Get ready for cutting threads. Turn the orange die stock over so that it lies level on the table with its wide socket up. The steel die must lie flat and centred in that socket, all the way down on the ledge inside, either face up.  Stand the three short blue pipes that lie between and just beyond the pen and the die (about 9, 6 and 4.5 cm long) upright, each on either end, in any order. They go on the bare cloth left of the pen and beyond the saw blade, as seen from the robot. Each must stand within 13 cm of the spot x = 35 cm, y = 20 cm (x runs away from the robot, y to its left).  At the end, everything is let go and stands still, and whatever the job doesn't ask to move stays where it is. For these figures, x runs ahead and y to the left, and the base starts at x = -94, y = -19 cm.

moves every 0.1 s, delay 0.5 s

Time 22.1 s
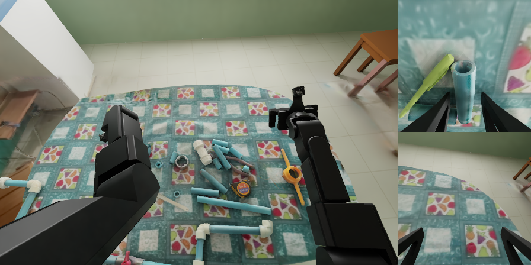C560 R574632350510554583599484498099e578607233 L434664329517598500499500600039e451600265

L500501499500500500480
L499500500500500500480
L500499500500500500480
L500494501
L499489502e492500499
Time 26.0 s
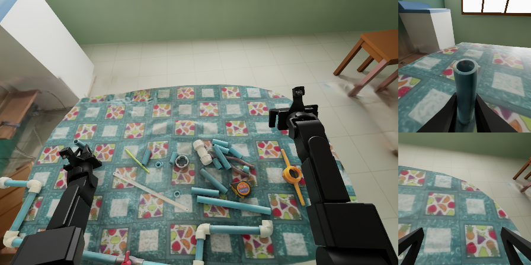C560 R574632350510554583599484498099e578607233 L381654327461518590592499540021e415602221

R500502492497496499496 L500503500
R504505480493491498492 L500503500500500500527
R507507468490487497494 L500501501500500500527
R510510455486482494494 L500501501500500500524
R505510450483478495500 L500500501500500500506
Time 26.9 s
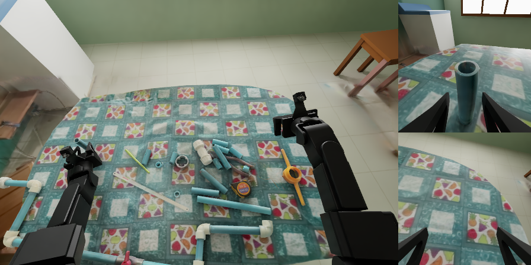C560 R573636339496567574597485520087e589603227 L381654328461517591592499539046e415602222

R505515452484478495500 L508489485500500500500
R505516457485481496500 L511488479499500499500
R505517470490488497500 L516485480495502499500
R507520478492493497500 L519483483491503499500
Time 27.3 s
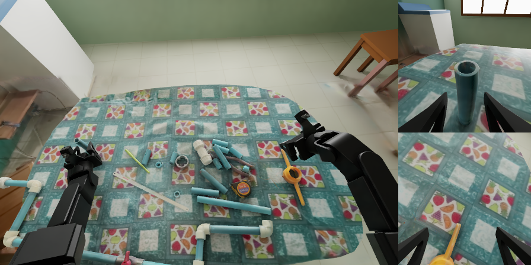C560 R575641318479585549583489555086e605594220 L381654328461518590592499539046e415602221

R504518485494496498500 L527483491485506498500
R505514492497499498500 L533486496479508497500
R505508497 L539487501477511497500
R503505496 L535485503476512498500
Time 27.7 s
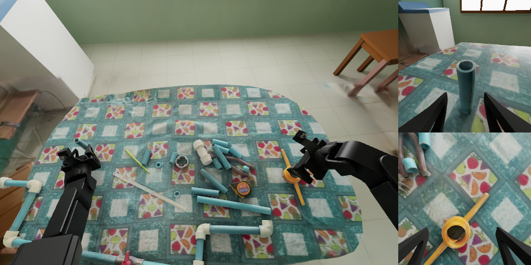C560 R575645304473592528566496575086e615587219 L383652323462522590592502539046e415601215

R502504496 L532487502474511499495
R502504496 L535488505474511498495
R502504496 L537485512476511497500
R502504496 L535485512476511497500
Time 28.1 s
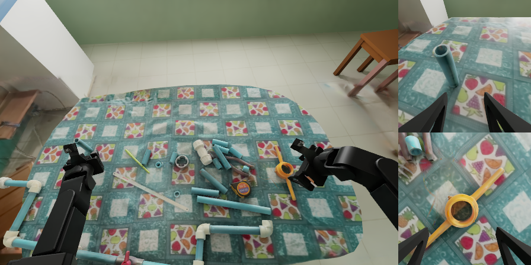C560 R576649300473594523563499578086e616586219 L393652318471551581595507530046e414600208

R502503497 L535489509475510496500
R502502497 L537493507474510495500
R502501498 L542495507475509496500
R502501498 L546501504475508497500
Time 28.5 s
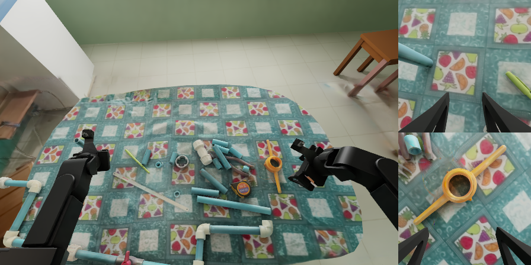C560 R576650300474594523563499578086e616586219 L405653316483583553599512512041e408597214

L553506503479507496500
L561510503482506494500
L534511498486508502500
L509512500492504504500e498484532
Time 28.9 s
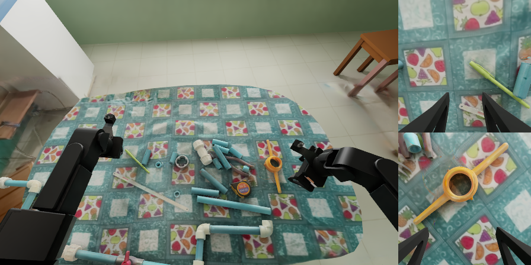C560 R576650299474594522563499578086e616586219 L419649317492598517599509493041e406596232

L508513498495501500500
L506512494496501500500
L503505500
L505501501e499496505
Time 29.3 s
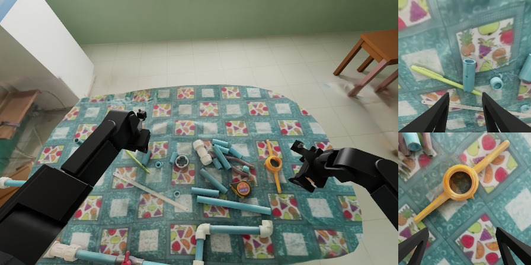C560 R577650299474594522563499578086e616586219 L441650319500599489598499482041e406591253

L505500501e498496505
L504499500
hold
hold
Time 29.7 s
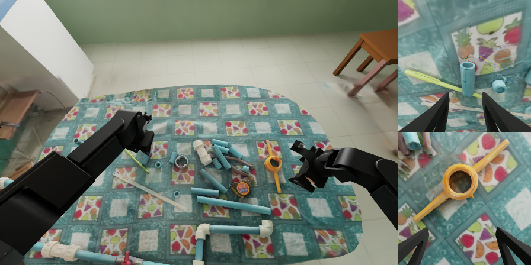C560 R577651299474594522563499578086e616586219 L441654318496598483598501480041e405587260

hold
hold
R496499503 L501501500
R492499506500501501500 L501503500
